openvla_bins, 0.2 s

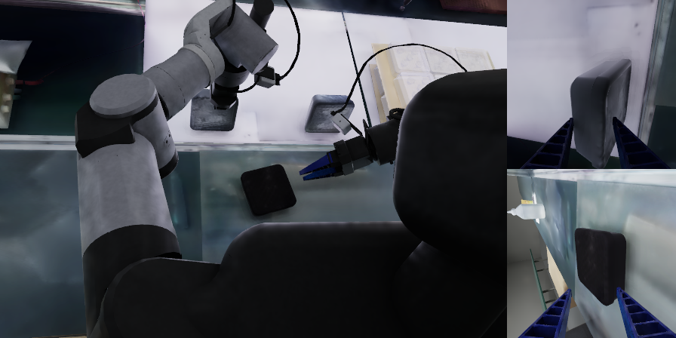R 120 12 909, -93 30 20, 28 27 92, 50. L -87 -169 916, -18 20 96, 4 98 -20, 45. Camera 867, 18 -42 -89

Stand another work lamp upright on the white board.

128 128 128 128 128 128 121 126 129 132 128 128 128 49
